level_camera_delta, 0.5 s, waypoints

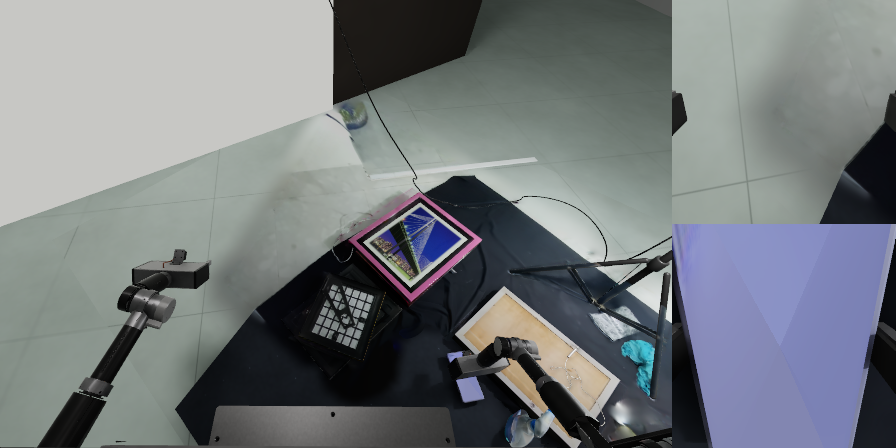R 436 1132 265, 1 100 0, 99 -1 16, 71. L -406 799 489, -1 70 72, 100 3 -2, 82. Base. Camera 1163, 1 78 62, 100 -1 0

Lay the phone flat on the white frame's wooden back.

R500493500500500500486 B500500500
